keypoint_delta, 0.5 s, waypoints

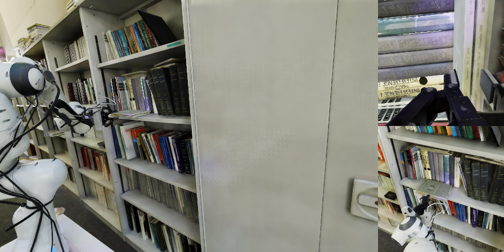R -491 149 1206, 63 0 78, -1 100 0, 33. Camera 611, -2 21 98, 100 8 0

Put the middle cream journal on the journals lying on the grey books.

R524502543504494496505503497
